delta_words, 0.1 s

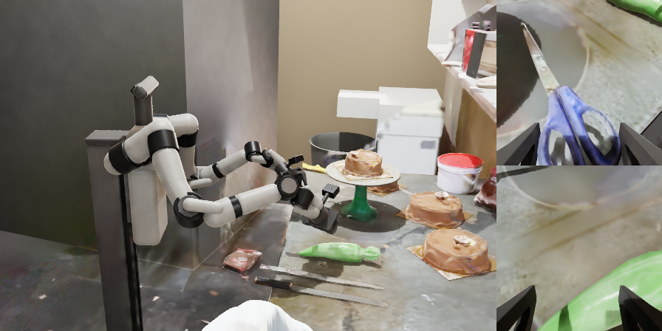R 246 766 1535, 35 72 60, 82 8 -57, 61. L 194 774 1826, 52 52 -67, -79 0 -61, 58. Base. Camera 871, 0 34 94, 100 0 0

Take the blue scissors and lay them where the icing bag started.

R left 10 up 5 away 1 tipaway 1 ccw 13 tipright 2 close 5 L left 3 down 5 near 47 cw 10 close 15 B500500500
